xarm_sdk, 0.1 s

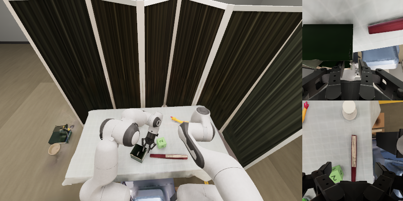R 331 -248 300, -2 0 -100, -100 2 2, 85. L 336 59 92, -74 32 -60, -39 -92 -1, 30. Camera -107 33 1150, 70 0 -72, 2 -100 3
right.set_servo_cartesian([331.2, -248.3, 300.4, 179.1, -0.1, -91.1])
right.set_gripper_position(849)
left.set_servo_cartesian([335.6, 59.0, 91.6, -178.9, 53.3, -21.9])
left.set_gripper_position(300)

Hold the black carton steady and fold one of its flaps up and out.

left.set_servo_cartesian([338.6, 58.7, 89.0, -180.0, 52.3, -22.6])
left.set_gripper_position(297)
